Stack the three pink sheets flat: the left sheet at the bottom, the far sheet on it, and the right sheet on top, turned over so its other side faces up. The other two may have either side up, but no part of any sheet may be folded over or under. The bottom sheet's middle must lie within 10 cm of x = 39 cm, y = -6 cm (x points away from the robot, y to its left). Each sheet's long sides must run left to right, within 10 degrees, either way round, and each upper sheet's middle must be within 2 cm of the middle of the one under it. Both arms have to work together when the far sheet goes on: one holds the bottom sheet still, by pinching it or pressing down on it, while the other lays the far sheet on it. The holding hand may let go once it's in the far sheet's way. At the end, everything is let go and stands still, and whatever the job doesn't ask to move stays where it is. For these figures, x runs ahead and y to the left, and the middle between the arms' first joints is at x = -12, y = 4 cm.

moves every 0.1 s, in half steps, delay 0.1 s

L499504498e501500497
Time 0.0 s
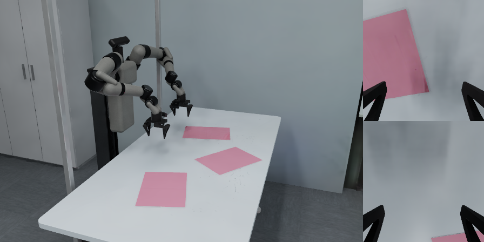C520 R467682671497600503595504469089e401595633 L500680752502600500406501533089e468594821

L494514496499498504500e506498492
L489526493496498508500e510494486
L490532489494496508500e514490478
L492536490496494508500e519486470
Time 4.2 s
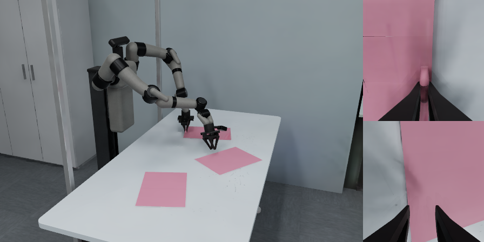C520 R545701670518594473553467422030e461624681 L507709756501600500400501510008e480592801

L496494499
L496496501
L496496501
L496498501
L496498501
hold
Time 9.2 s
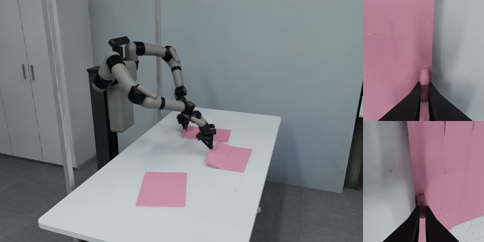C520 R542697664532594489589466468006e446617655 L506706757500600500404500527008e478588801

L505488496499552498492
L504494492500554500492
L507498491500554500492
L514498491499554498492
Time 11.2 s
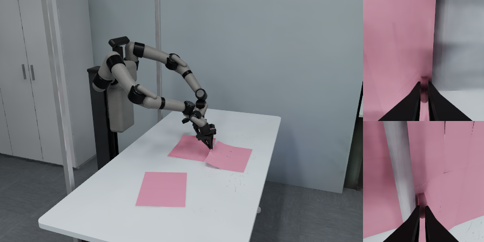C520 R542697664532594489589466468006e446617655 L529705724502600501531498595008e487597768

L492510484
L492506496
L498504501
hold
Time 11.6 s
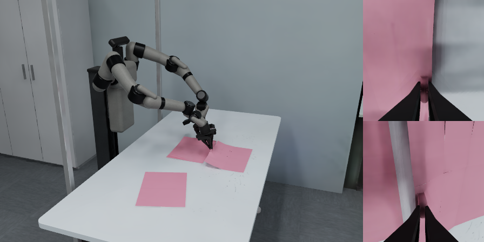C520 R542697664532594489589466468003e446617655 L530706721501600501533498594008e487599765

L497502499
L497502497
hold
hold
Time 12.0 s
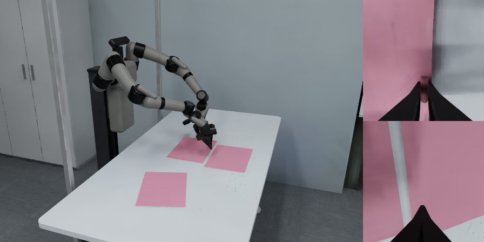C520 R542697664532594489589466468000e446617655 L529706721501600501533499594008e487600765

hold
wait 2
R499504498503498508514
R501508496505498515509
R504510494506498523520
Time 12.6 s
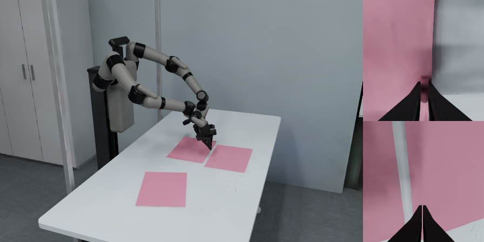C520 R541699664528596490590471468005e447617657 L529706721501600501533499594008e487600764

R507508495510496528512
R509508501509496525516
R508508504507498519510
R503524509506498511506
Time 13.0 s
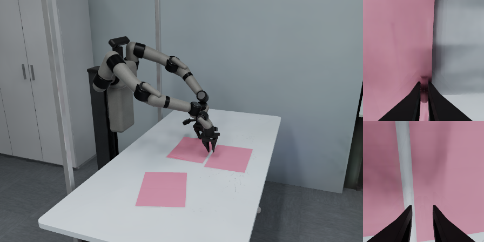C520 R542701661510599496594489468026e453616663 L529706721501600501533499594008e487600764

R501536510
R500536506
R496540506
R499530504
